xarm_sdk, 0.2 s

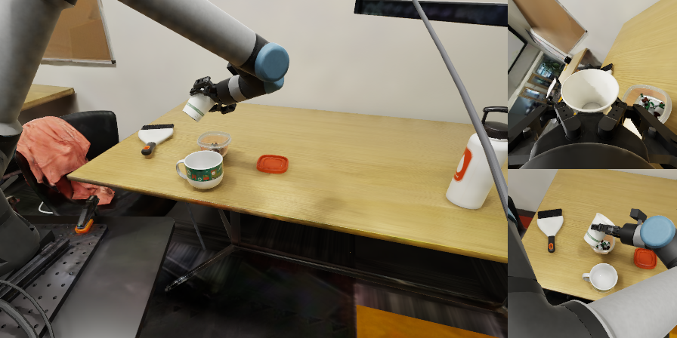R 544 -307 229, 46 80 -38, 34 -56 -75, 77. Camera -357 -517 518, 85 4 -52, 4 -100 0
arm.set_servo_cartesian([544.4, -307.4, 228.8, -117.0, -32.1, -14.9])
arm.set_gripper_position(771)

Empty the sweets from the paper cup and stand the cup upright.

arm.set_servo_cartesian([602.5, -390.2, 173.1, -130.2, -44.2, -7.3])
arm.set_gripper_position(770)
